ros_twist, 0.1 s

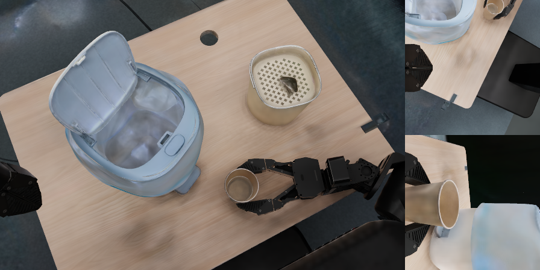R 250 -102 47, 33 92 -20, 94 -34 1, 59. L 331 203 340, -21 -11 -97, -45 89 0, 0. Camera 157 30 835, 29 -15 -95, -45 -89 0

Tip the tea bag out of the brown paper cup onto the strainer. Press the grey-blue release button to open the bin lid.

right_twist: {linear: {x: -0.002, y: -0.004, z: -0.039}, angular: {x: 0.00, y: 0.00, z: 0.00}}
right_gripper: {position: 0.056}
left_twist: {linear: {x: 0.000, y: 0.000, z: 0.000}, angular: {x: 0.00, y: 0.00, z: 0.00}}
left_gripper: {position: 0.000}
